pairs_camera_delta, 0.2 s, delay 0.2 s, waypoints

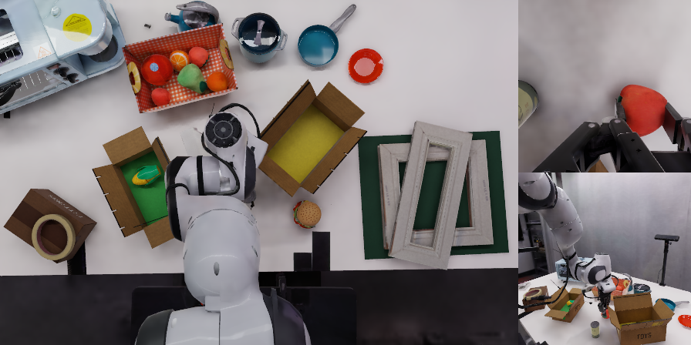R -71 -63 1133, -1 5 100, -34 -94 4, 40. Camera 1165, 2 -6 -100

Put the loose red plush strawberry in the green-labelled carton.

position x=-24 y=+10 z=-110 rotation rx=-0.2 ry=+0.0 rz=-0.2 grip=-39
